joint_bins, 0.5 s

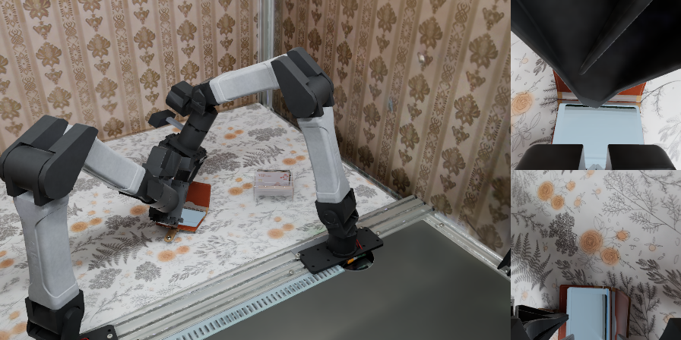R joints 30 108 83 -43 -24 -8, 310 -55 82, 9 52 -85, 69 -64 -32, 45. L joints -53 99 49 3 -8 -8, 251 0 14, 51 -45 -73, -67 -74 0, 0. Camera -630 252 762, 74 -39 -55, -47 -88 0

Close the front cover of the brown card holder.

128 127 127 128 128 128 153 128 110 129 112 128 127 0
